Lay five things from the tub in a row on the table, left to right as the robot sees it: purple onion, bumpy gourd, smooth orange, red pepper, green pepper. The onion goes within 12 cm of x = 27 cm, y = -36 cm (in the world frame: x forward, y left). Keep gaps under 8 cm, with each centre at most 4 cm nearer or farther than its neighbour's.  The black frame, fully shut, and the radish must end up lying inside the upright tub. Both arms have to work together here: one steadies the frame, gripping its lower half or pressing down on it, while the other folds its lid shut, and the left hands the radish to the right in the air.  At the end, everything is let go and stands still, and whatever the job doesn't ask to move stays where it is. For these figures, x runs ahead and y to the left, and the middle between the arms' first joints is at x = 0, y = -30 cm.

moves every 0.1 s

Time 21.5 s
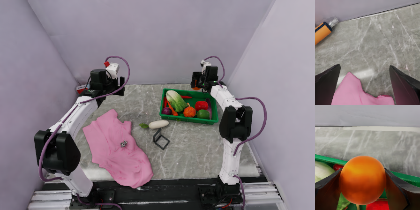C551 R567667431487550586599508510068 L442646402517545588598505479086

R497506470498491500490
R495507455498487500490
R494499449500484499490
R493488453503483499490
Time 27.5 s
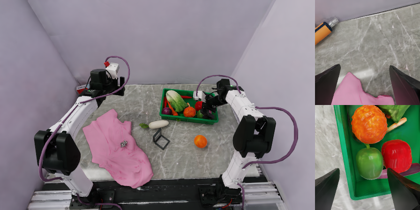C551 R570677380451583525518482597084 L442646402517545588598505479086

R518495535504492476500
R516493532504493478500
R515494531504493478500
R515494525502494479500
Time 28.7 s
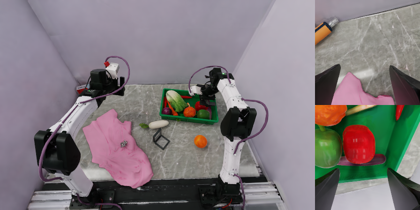C551 R577677401475594525495473596084 L442646402517545588598505479086

R505492510502498489500
R505492509502498490500
R504492506502499491500
R503492503502500492500
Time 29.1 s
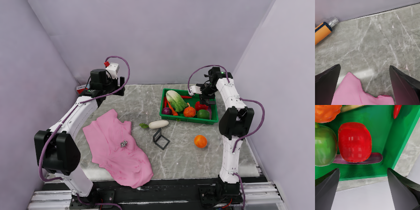C551 R578677402478594525493473596084 L442646402517545588598505479086

R503492502502500493500
R502492503502500494500
R502492503502500494500
R502492503502500495500
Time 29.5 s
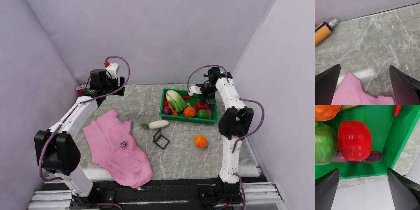C551 R578677403481595525491473596084 L442646402517545588598505479086

R501493503502500496500
R502496501
R502498500
R502499500
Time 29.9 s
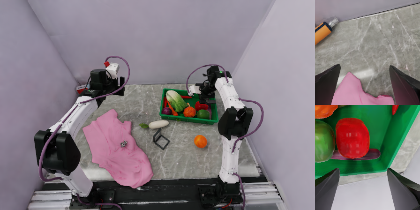C551 R578676403484595526490472596084 L442646402517545588598505479086

hold
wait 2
R498512500500507501500
R496526500500513501500
R496538500500513500500
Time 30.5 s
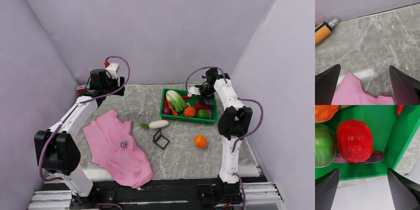C551 R578682402485596523495476597084 L442646402517545588598505479086

R496536501502511500500
R497522507507507500500
R499514509508505500500
R500508511507504501500
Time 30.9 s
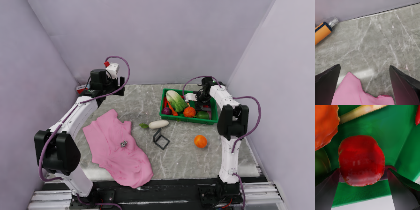C551 R578694402487596525500475597084 L442646402517545588598505479086

R500506512505503501500
R499508513504503501500
R500513515502502501500
R500518517
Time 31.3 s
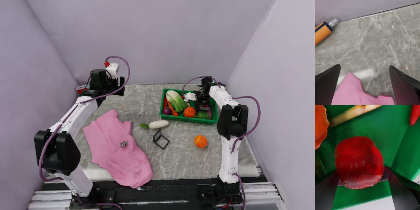C551 R578696405487595528500472596084 L442646402517545588598505479086

R500522518
R500517512
R500510508
R500503506
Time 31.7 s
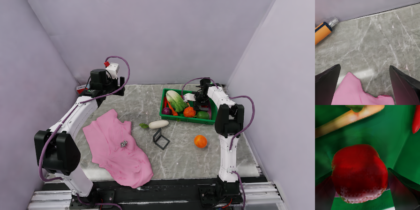C551 R578700408487596526500474596084 L442646402517545588598505479086

R500501505502502501500
R500502504
R500502504
R500502503501502501460
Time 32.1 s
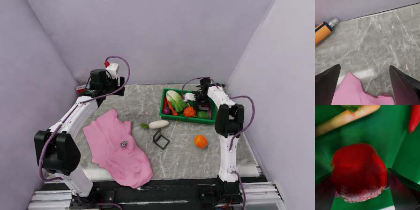C551 R578700408487595528501472596080 L442646402517545588598505479086

R500503502501501500460
R499503501500501500460
R499503500500500500460
R500504499499500500460
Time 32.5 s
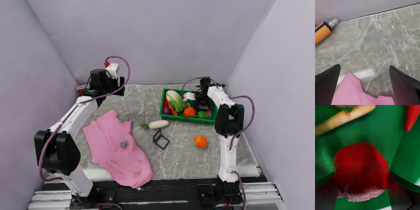C551 R578700409487595529502471596075 L442646402517545588598505479086

R500504498
R499494500
R499485501
R499468500
R498453496
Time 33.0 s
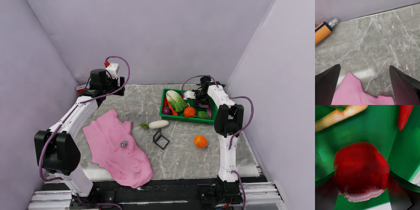C551 R578696411487595530502470595075 L442646402517545588598505479086

R498442487
R498440479
R498448472496500500490
R498449470
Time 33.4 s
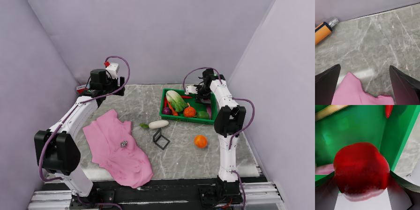C551 R578685409487595528503472596075 L442646402517545588598505479086

R498457476
R498461483
R498466490503499500490
R498470493504499500490
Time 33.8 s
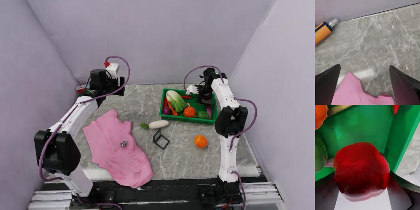C551 R578682405487596525503475597075 L442646402517545588598505479086

R498471495504499500490
R498471496505499500490
R498473496504499500490
R498478498504499500490
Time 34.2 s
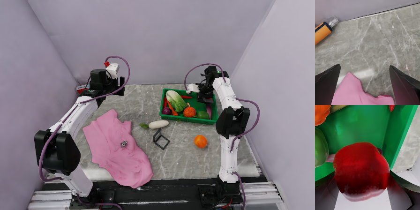C551 R578676404487595528503472596075 L442646402517545588598505479086

R498489499
hold
R499507501
R500508501
R500507501
R500507501
R500507501
R500507501
R500507501
R500507501
R500507501
R502505487
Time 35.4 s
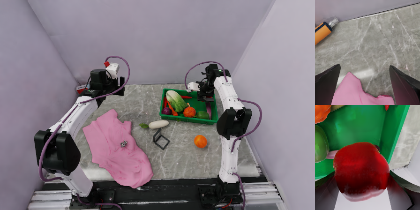C551 R577673404487595529502471596075 L442646402517545588598505479086

R504504473
R507499459
R509477458506501500490
R510462465511501500490
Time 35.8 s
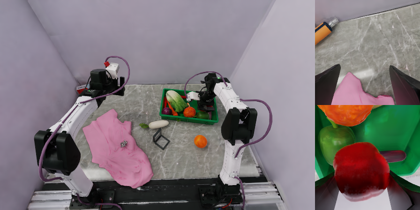C551 R577680389487597520501480598075 L442646402517545588598505479086

R512464466511501500490
R514475464509501500490
R515487461505501500490
R514490458504501501490
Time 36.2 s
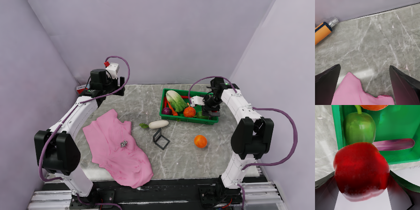C551 R580675377488596524501476597075 L442646402517545588598505479086

R513489459505501501490
R512488459505501501490
R512489458505501501490
R511491458505501501490
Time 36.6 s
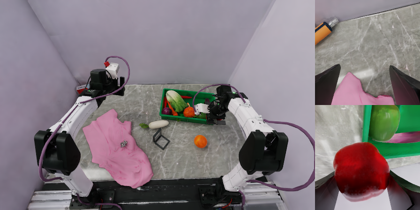C551 R583674365487596525501475597075 L442646402517545588598505479086

R511495457504501501490
R511498456503501501490
R510500457
R510502458
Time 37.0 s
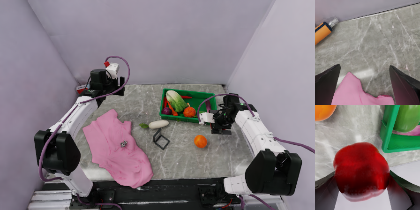C551 R586674351487596527502473596075 L442646402517545588598505479086

R508513463
R507523468
R505526476
R504531487
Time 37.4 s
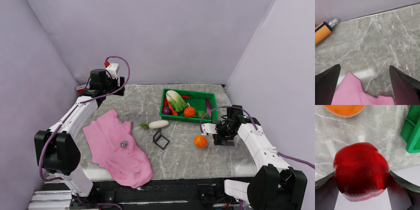C551 R588682338487596525502475597075 L442646402517545588598505479086

R503534498504500500490
R502529502504500500490
R503528504504501500490
R503527507504501500490
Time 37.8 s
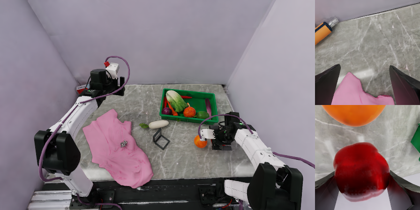C551 R588691337487596526501473596075 L442646402517545588598505479086

R503530505503501501490
R503531503
R503519504503501501490
R503509505503501501490
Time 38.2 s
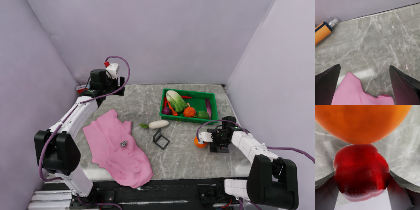C551 R588699337487596527501473596075 L442646402517545588598505479086

R503502504503501501490
R502501501
R502502498500502501514
R502502497500502501510
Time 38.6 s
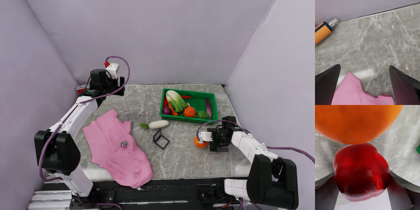C551 R589699339487595529501471596079 L442646402517545588598505479086

R502502497500502501510
R501501497
R500488494
R499474491
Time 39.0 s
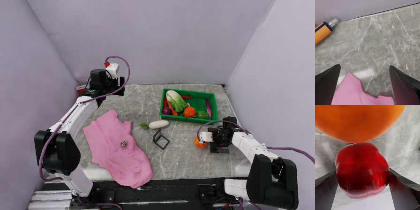C551 R589699338487595528502472596084 L442646402517545588598505479086

R499455489
R499439491
R496439511497501500491
R491448524493502501491
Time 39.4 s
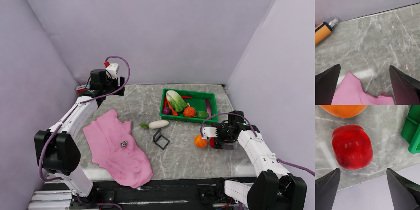C551 R589682340487594532502468595079 L442646402517545588598505479086

R487471533488503501493
R484488534486503501500
R486496531487505500500
R493496519491505499500
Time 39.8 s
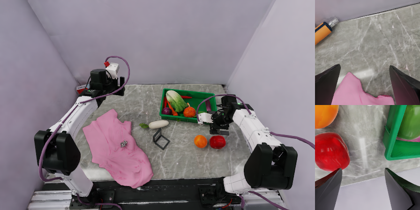C551 R585679353485596522504478597075 L442646402517545588598505479086

R493493523493505498500
R493491526492505498500
R489490538492505498500
R491494527493504498500
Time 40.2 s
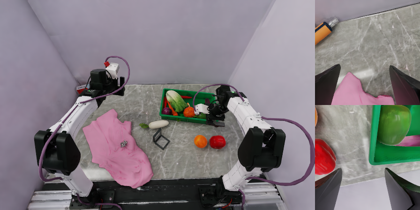C551 R582677365485597518507483598075 L442646402517545588598505479086

R492495522492504497500
R492493518492504497500
R492491525493503497500
R491494522493503498500
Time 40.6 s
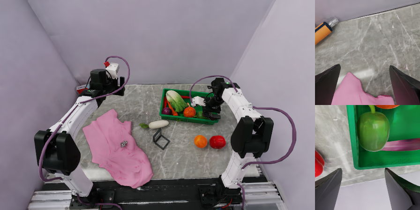C551 R580677374485598515509487599075 L442646402517545588598505479086

R493496511493503498500
R494496505493502497500
R494495504494502497500
R494494505495501497500
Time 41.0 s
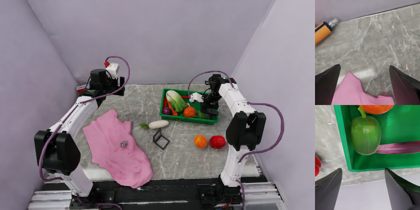C551 R578676379485598511511490599075 L442646402517545588598505479086

R495496505495501497500
R496496503495501497500
R496496503495501497500
R495496503496501497500
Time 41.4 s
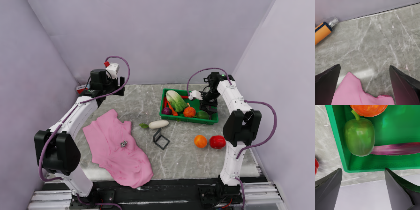C551 R578676382485598509512493599075 L442646402517545588598505479086

R495496501496501497500
R495497498496501497500
R496497496497500497500
R497497496497500497500
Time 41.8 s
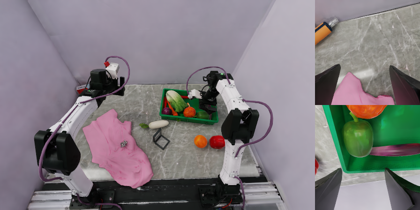C551 R577676383485599508513494599075 L442646402517545588598505479086

R497497496498500497500
R497497497498500497500
R497497498
R499498499
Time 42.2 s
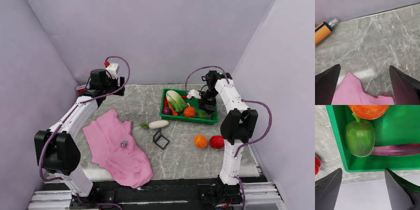C551 R576675382487599507512495599075 L442646402517545588598505479086

hold
R502501499
hold
hold
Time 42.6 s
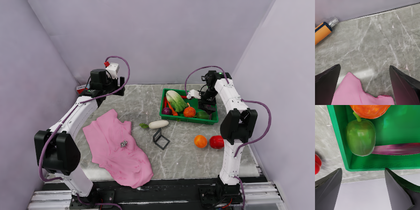C551 R576675382488599506512496599075 L442646402517545588598505479086

hold
R500513505500500496500
R499524510500500492500
R499536510500500492500
R498544508500500493500
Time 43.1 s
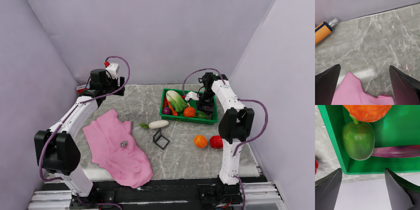C551 R576681383493600504512497599075 L442646402517545588598505479086

R499540505501500496500
R501532507503500497500
R501525511504500499500
R500523512504500499500
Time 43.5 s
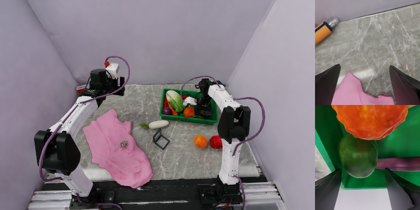C551 R576691383495600504512497599075 L442646402517545588598505479086

R500523512
R501524510
R501524510
R501523509
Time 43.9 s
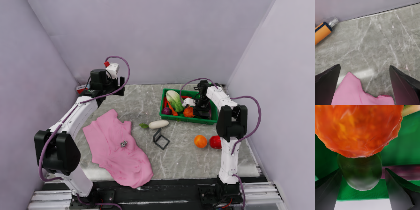C551 R576697386496600505512496599075 L442646402517545588598505479086

R501517507
R501510504
R501505503
R501502502
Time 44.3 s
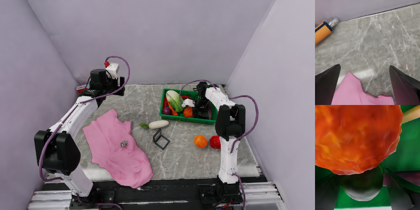C551 R576699387496600505512496599075 L442646402517545588598505479086

R501502501
R501502501
R501502500500500500460
R501502499500500500460
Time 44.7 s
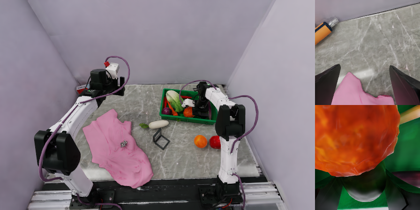C551 R576700388496600506512495599066 L442646402517545588598505479086

R501501499500500500460
R500501499500499500460
R500501499500499500460
hold
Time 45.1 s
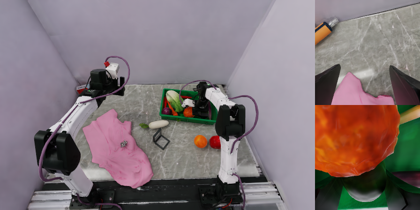C551 R576700388496600506512495599066 L442646402517545588598505479086

R500492500
R499483500
R499466500
R500449502
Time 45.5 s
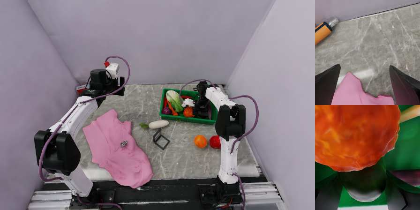C551 R576699387496600505512495599066 L442646402517545588598505479086

R500435497
R500433486
R500444474
R500446470
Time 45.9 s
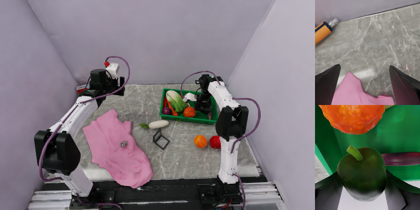C551 R576685386496600504512496599066 L442646402517545588598505479086

R500452479
R500460488503500500490
R499470495504500500490
R499476498503500500490
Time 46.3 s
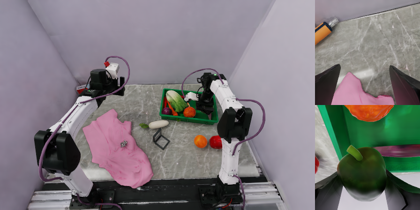C551 R577679383496600503512498599066 L442646402517545588598505479086

R499477499504500500490
R499477499504500500490
R499481500504500500490
R499484499503500500490
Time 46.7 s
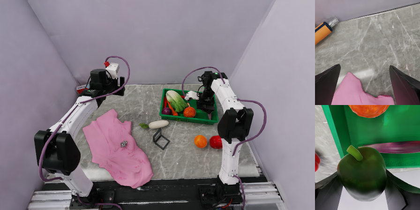C551 R577676382496600504512496599066 L442646402517545588598505479086

R499489500
R499496500
hold
R499504500
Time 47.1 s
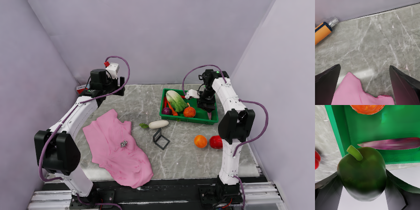C551 R577673382496600507512494599066 L442646402517545588598505479086

R500504500
R500504500
R500504500
R500503500
R500503500
R500503500
R500504500
R510502488499504500490
R520501477499507500490
R529498468500511500490
R536488469504513500490
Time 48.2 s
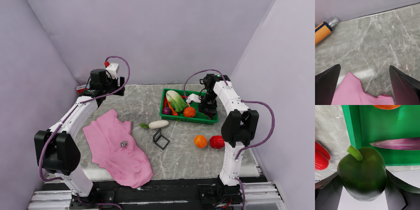C551 R580676374496600501517500599066 L442646402517545588598505479086

R539485472506515500490
R538489473505515500490
R536495472503514500490
R535499471502514500490
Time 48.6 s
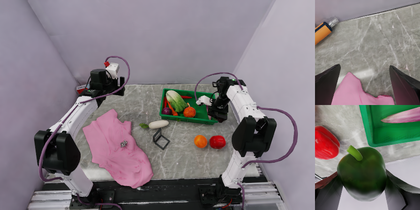C551 R591672363497600504531497595066 L442646402517545588598505479086

R535501470502514500490
R535500469502514500490
R535500469503513499490
R535501469503513499490
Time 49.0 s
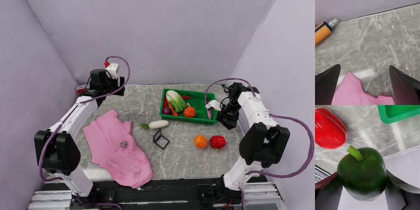C551 R601673353497600505544497590066 L442646402517545588598505479086

R535504469502513499490
R534505470502513500490
R531516474501511500490
R527526477501509500490
